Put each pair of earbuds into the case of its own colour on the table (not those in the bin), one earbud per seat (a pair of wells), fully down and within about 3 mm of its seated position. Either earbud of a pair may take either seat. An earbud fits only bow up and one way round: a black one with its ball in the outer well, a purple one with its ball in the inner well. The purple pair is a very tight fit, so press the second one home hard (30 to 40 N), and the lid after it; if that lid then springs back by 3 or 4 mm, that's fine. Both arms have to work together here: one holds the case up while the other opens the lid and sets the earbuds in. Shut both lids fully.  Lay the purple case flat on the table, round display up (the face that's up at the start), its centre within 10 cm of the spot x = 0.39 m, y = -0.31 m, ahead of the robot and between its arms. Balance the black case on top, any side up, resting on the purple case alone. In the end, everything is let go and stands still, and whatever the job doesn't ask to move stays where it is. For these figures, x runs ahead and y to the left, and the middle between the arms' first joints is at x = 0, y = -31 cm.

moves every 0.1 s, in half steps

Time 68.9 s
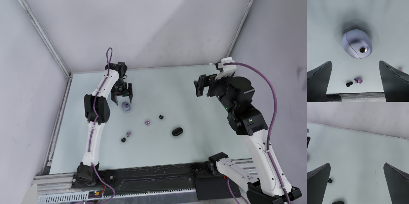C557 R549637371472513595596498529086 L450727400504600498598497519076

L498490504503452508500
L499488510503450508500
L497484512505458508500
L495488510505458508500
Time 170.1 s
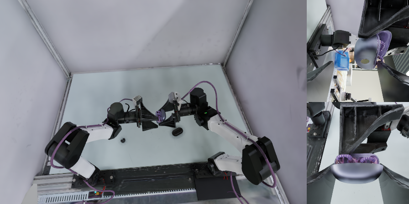C557 R501682348401514492492501600064 L501687346599504512504400503070

L504490504
L504490504
L504490504
L504490504
L504490504
L502490504
L502492504
L502494502
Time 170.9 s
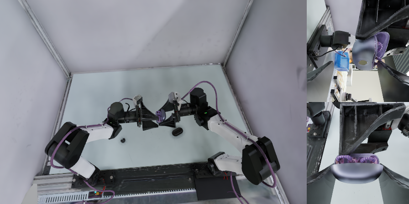C557 R501682348401514492492501600064 L501686347599503512503400502070

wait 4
L494498500
L490496499
L484496499
L480494496
L480488494
L480484494
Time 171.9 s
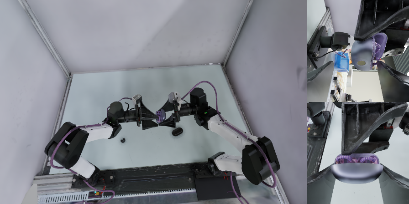C557 R501682348401514492492501600064 L501686347599503513503400502070

L481478490
L483476491
L485480491
L487484493
